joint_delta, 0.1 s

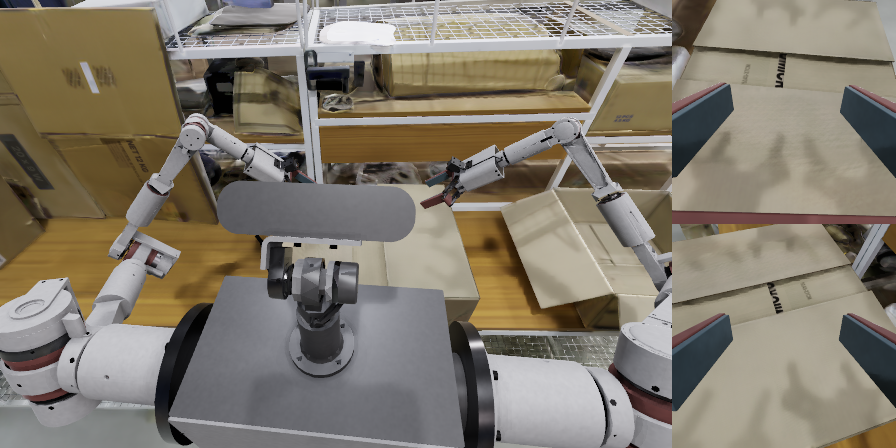R joints -31 47 55 -100 98 84 -31, 579 -178 414, 15 73 -67, 98 -20 0, 78. L joints 19 70 -51 -98 -86 88 12, 557 98 412, 11 -73 -68, -99 -15 0, 77. Torso joints 631. Base. Head 0 47. Camera -113 -43 981, 71 10 -70, 10 -99 -3

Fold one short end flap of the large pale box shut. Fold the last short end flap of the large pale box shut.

done
